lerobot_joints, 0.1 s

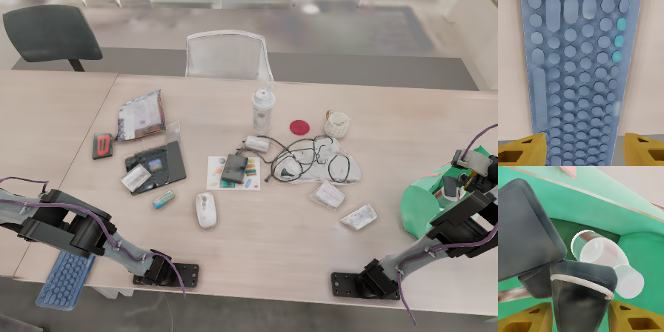R joints -51 107 117 -92 -12 -111, 255 -568 241, 25 3 -97, 84 -50 20, 28. L joints 78 102 86 -76 2 79, 70 618 131, 3 -5 -100, -2 -100 5, 42. Camera -139 36 912, 53 3 -85, 6 -100 0
{"right_j1.pos": -50.7, "right_j2.pos": 107.1, "right_j3.pos": 116.5, "right_j4.pos": -91.6, "right_j5.pos": -12.4, "right_j6.pos": -110.5, "right_grip.pos": 30, "left_j1.pos": 78.0, "left_j2.pos": 102.0, "left_j3.pos": 85.5, "left_j4.pos": -75.9, "left_j5.pos": 2.2, "left_j6.pos": 79.2, "left_grip.pos": 45}

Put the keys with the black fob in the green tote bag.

{"right_j1.pos": -46.4, "right_j2.pos": 105.6, "right_j3.pos": 112.5, "right_j4.pos": -90.9, "right_j5.pos": -1.1, "right_j6.pos": -109.1, "right_grip.pos": 4, "left_j1.pos": 78.0, "left_j2.pos": 102.0, "left_j3.pos": 85.5, "left_j4.pos": -75.9, "left_j5.pos": 2.2, "left_j6.pos": 79.2, "left_grip.pos": 45}
